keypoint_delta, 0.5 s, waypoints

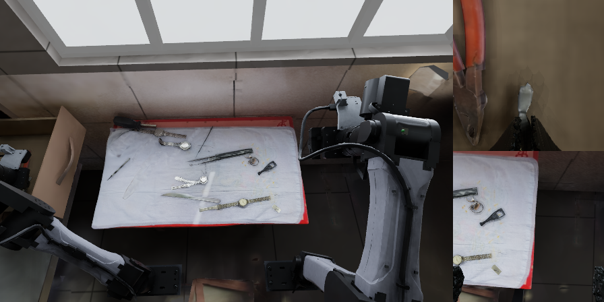R 239 525 281, -3 90 44, 100 1 5, 94. L -677 763 266, -16 98 13, 99 16 5, 10. Camera 821, -2 89 45, 100 2 0

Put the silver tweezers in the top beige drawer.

R500500500 L499511500494497513504499514
